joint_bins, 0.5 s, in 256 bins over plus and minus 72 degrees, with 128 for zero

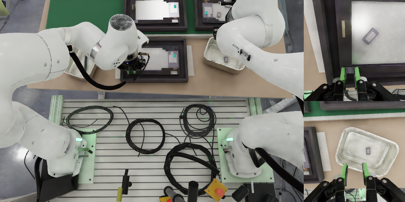R joints 6 -35 14 -153 6 129 16, 380 -285 161, 17 0 -99, 0 -100 0, 27. L joints -33 -10 -14 -149 -4 139 -43, 299 101 41, -1 0 -100, -1 -100 0, 15. Camera -144 10 973, 31 0 -95, 0 -100 0

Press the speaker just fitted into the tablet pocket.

128 128 128 128 128 128 128 84 128 130 128 128 128 130 128 0
